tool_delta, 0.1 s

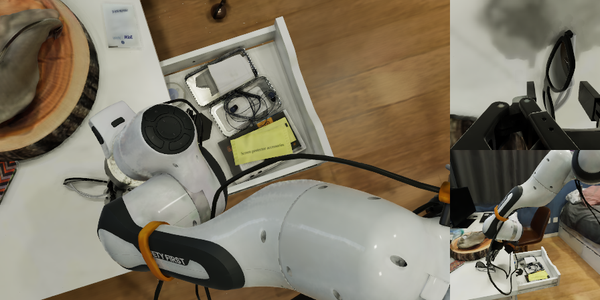R -207 949 45, -40 91 -14, -10 -19 -98, 48. Camera 1004, 0 99 10, 100 0 0

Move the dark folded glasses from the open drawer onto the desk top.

R510507437498503500501
